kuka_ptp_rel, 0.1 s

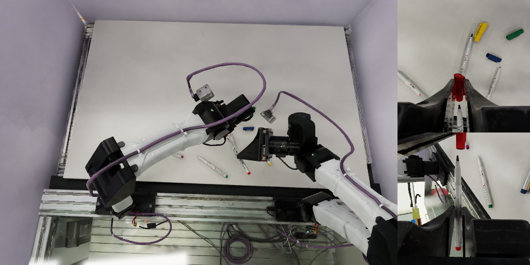R joints 22 67 25 0 -52 37, 168 -79 121, 14 90 -41, 26 -43 -86, 9. L joints -55 105 85 -53 -21 -85, 256 -14 121, 45 -2 -89, 49 -83 27, 14. Camera 3 47 880, 29 2 -96, 4 -100 -1

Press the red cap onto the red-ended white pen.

R: PTP_REL {A1 -0.09, A2 0.34, A3 0.24, A4 -0.12, A5 -0.07, A6 -0.10}
R: GRIP(0.0)
L: PTP_REL {A1 0.04, A2 0.30, A3 0.05, A4 0.17, A5 0.28, A6 0.20}
L: GRIP(0.0)
